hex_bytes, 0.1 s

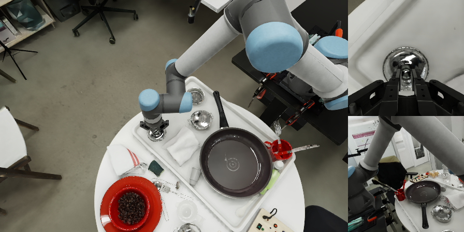R -99 973 404, 0 100 0, 100 0 4, 16. Camera 1017, -1 90 44, 100 1 0

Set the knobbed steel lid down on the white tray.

800800800800800800531
